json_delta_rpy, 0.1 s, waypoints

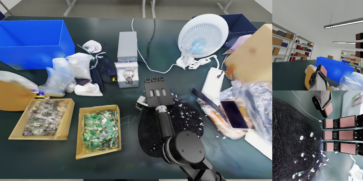R 524 -158 53, 44 75 -50, 69 -64 -35, 10, tips -20 94 158, -34 99 130, -40 120 108, -36 141 85. L 353 487 260, 80 2 -60, -60 2 -80, 122, tips -34 -91 164, 69 -223 214, 66 -250 189, 61 -267 155. Camera 278 -90 586, 49 -2 -87, 0 -100 2

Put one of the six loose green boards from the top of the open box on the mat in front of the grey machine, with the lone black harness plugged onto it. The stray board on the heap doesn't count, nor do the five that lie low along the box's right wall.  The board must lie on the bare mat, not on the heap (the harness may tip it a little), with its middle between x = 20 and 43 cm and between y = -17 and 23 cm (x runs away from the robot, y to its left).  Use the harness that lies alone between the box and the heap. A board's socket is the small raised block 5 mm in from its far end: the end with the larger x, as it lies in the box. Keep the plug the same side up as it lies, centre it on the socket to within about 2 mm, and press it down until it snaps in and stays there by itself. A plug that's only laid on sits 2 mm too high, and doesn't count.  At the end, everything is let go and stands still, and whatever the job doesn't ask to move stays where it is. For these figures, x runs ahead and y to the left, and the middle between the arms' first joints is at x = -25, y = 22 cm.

{"right": {"position": {"x": 6.1, "y": 1.5, "z": -11.0}, "rotation": {"roll": -0.9, "pitch": -0.2, "yaw": -3.9}, "grip": 0.08, "thumb": {"thumb_x": -0.6, "thumb_y": -0.3, "thumb_z": 0.4}, "index": {"index_x": 0.0, "index_y": -0.3, "index_z": -0.3}, "middle": {"middle_x": 0.0, "middle_y": -0.1, "middle_z": 0.0}, "ring": {"ring_x": 0.1, "ring_y": 0.8, "ring_z": 0.6}}, "left": {"index": {"index_x": -0.8, "index_y": 0.2, "index_z": -0.1}, "ring": {"ring_x": -0.2, "ring_y": 0.1, "ring_z": 0.0}}}
